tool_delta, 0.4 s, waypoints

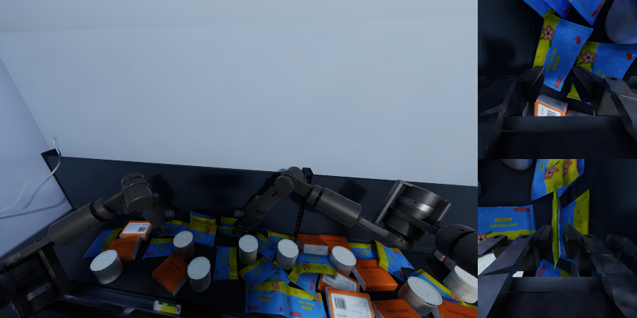R -9 577 496, -43 86 27, 13 -24 96, 18. L -313 590 517, -2 94 35, 17 34 -92, 43. Base. Camera 653, 0 44 90, 100 -1 0

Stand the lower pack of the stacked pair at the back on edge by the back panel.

R500500500500500500494 L500500500500500500501 B500500500
